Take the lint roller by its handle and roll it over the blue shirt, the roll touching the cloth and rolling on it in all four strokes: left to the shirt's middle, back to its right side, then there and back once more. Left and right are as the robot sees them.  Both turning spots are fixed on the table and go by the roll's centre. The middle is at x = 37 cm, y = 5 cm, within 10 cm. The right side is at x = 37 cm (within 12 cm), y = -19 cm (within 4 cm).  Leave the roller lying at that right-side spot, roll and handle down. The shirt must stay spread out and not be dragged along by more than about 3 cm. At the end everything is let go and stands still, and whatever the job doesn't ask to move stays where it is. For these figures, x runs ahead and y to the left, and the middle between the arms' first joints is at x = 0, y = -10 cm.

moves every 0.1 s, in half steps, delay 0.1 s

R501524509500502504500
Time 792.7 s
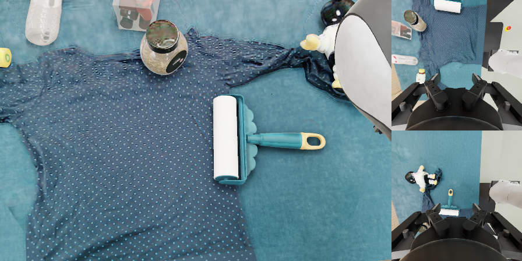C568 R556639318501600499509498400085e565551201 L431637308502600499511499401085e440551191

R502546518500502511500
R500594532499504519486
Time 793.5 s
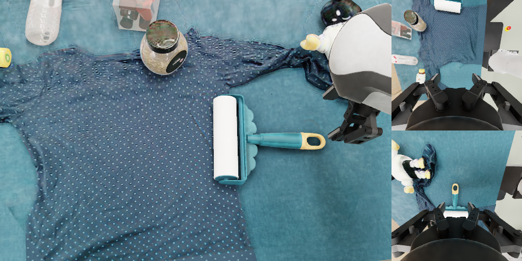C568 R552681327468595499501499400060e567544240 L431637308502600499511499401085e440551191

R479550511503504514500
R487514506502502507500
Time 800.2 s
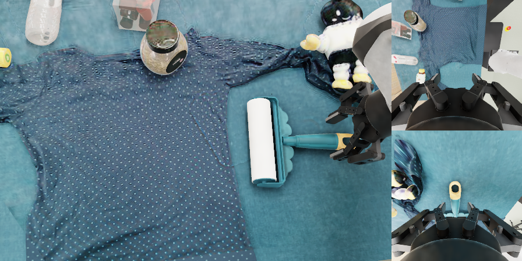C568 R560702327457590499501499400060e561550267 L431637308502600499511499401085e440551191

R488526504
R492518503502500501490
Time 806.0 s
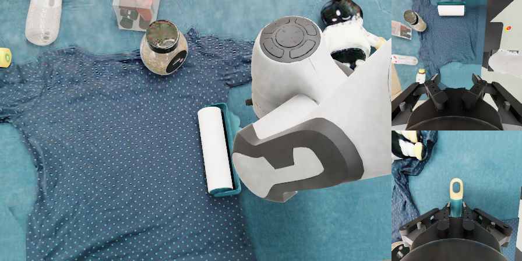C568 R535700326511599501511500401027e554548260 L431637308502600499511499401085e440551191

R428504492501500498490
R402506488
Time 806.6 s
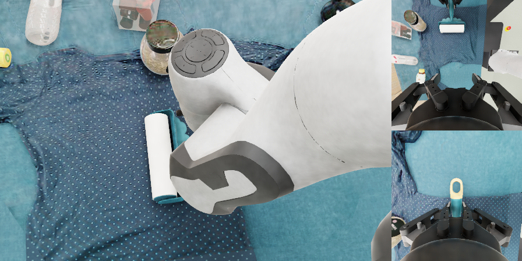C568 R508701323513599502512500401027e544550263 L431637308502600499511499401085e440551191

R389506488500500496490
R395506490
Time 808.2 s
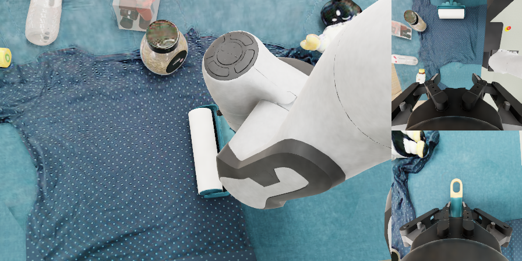C568 R534703326527596503511500401027e548550264 L431637308502600499511499401085e440551191

R512500502
hold
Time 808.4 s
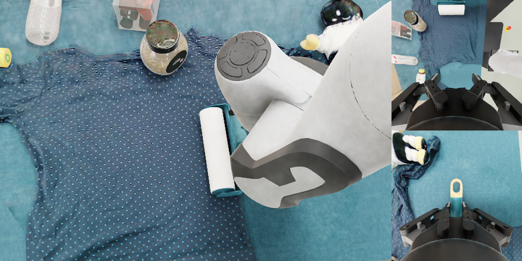C568 R537703327528596503511500401027e549550264 L431637308502600499511499401085e440551191

hold
hold
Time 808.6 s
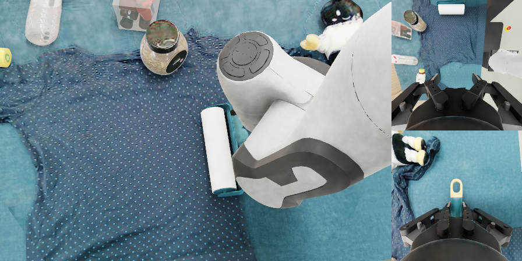C568 R538703327528596503511500401027e549550264 L431637308502600499511499401085e440551191

hold
R500504500
R500510500
R502518501
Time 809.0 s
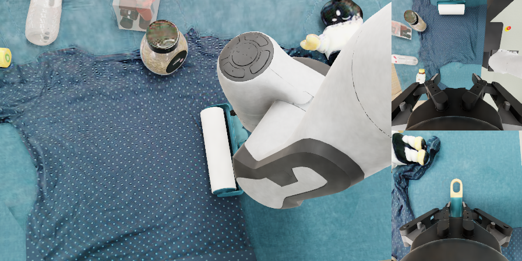C568 R537703327528596503512500401027e549550265 L431637308502600499511499401085e440551191

R504522501
R502518501499500497532
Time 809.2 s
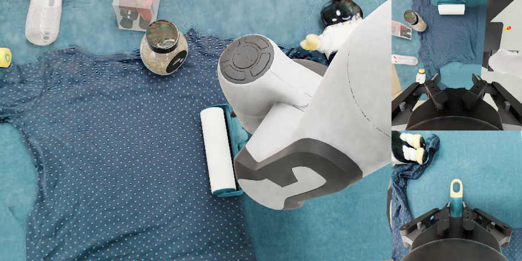C568 R538706327528596503512500401027e548551266 L431637308502600499511499401085e440551191

R502510501501500498532
R500500500501500498532
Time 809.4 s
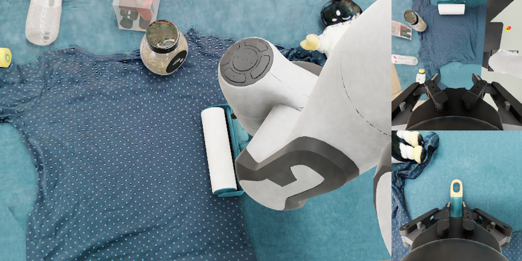C568 R538707327528596503512500401032e548551267 L431637308502600499511499401085e440551191

R500494500500500500524
R502462501500502500515
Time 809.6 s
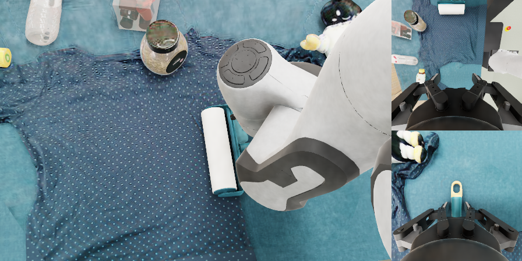C568 R538707327528596504512500401049e548551267 L431637308502600499511499401085e440551191

R504432500498502499506
R513398499
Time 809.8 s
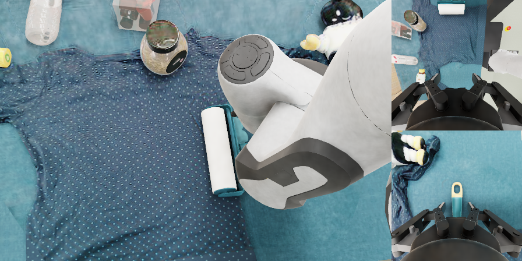C568 R538702327528596504511501401060e550549263 L431637308502600499511499401085e440551191

R520388497
R522410498
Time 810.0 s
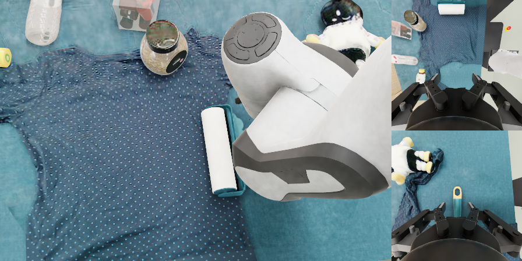C568 R540691327529596504511500401059e557546254 L431637308502600499511499401085e440551191

R519434496
R508476497
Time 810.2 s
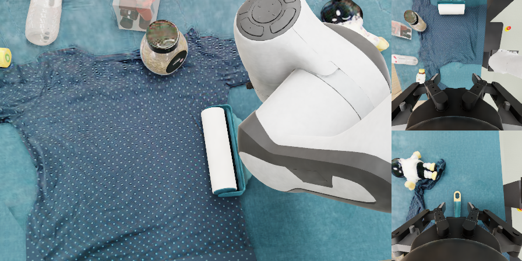C568 R543680327529596503511500401059e563544244 L431637308502600499511499401085e440551191

R501496498
R498506499
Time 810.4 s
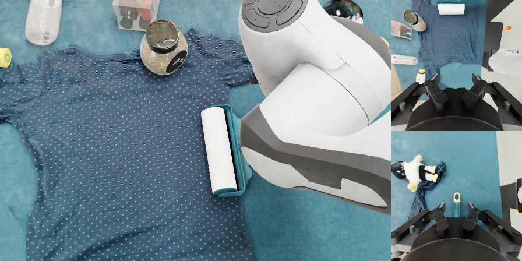C568 R543679327529596503511500401059e564544243 L431637308502600499511499401085e440551191

hold
hold
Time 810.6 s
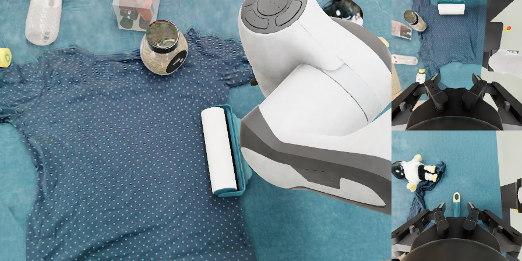C568 R543679327529596503511500401059e564544243 L431637308502600499511499401085e440551191

hold
hold
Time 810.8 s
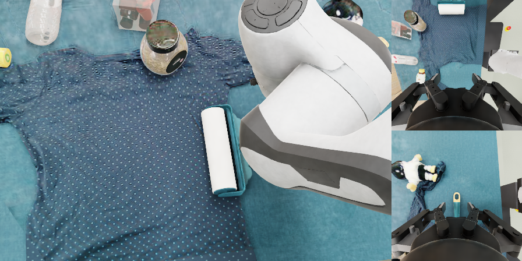C568 R543679327529596503511500401059e564544243 L431637308502600499511499401085e440551191

hold
hold
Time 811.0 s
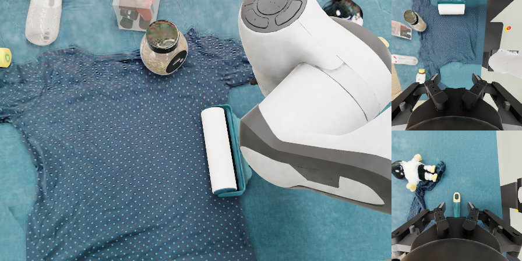C568 R543680327529596503511500401059e563544243 L431637308502600499511499401085e440551191

hold
hold
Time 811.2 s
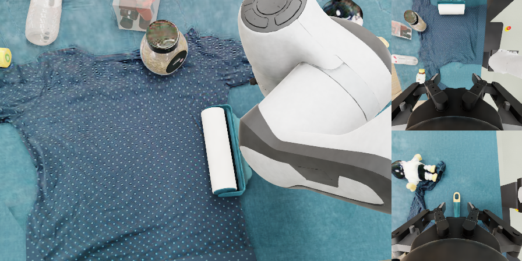C568 R543680327529596503511500401059e563544243 L431637308502600499511499401085e440551191

hold
hold
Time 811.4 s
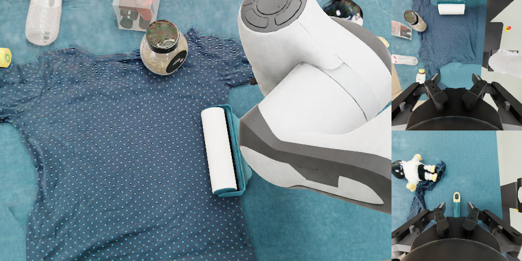C568 R543680327529596503511500401059e563544243 L431637308502600499511499401085e440551191

hold
hold
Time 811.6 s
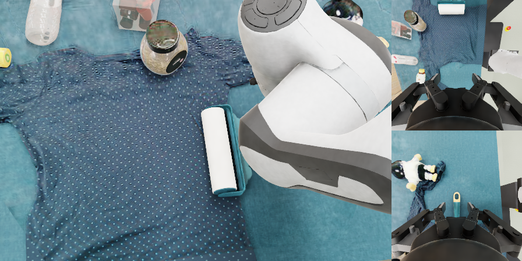C568 R543680327529596503511500401059e563544243 L431637308502600499511499401085e440551191

hold
hold
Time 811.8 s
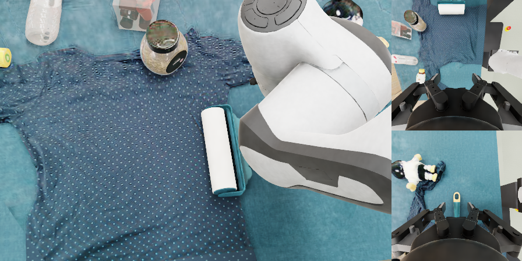C568 R543680327529596503511500401059e563544244 L431637308502600499511499401085e440551191

done
